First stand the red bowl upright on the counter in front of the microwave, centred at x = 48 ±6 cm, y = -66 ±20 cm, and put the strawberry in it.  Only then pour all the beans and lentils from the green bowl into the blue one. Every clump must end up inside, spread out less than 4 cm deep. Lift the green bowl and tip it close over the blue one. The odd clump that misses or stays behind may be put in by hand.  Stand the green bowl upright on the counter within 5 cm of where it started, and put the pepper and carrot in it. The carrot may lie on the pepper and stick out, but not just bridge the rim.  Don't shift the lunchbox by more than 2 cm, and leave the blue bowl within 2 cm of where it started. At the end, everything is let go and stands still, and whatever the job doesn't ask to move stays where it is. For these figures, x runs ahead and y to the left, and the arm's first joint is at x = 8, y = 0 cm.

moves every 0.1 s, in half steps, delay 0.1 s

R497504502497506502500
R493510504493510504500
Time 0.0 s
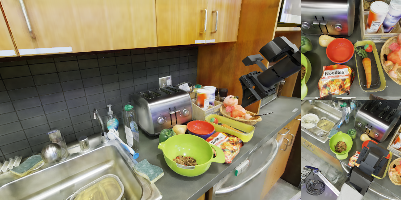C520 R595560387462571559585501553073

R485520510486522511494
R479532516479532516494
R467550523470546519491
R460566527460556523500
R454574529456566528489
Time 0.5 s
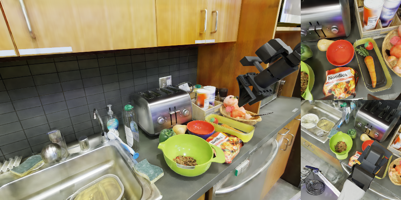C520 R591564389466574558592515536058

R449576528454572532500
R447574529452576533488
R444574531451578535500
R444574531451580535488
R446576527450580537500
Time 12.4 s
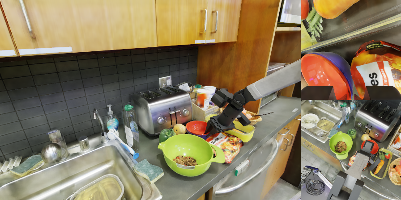C520 R563605401478589540525545414013

R500498500500500500487
R500498500500500500495
R500498500500500500495
R500498500500500500495
R500492500
R497486499
R497478499
R496470498
R496454498
R496440498
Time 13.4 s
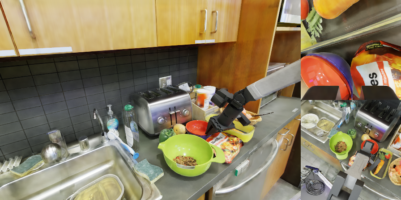C520 R563605401478590539525544414005

R493430500
R489422502
R489426505506500506495
R488432507509500506495
R488438507510500508495
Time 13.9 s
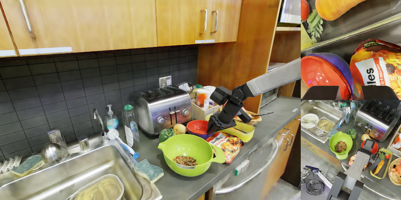C520 R564602400481591536527540412005

R486440509510500508495
R486440511511500510495
R486440511511500510495
R487444513511500510495
R489460509509500506495
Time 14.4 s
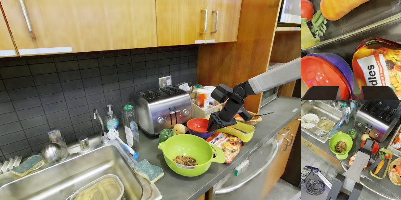C520 R563596401479590538525543413005

R495486503
R499506498
R500514496
R500512496
R500512496
R500512496
R500512496
R500512496
R500512496
R501512497
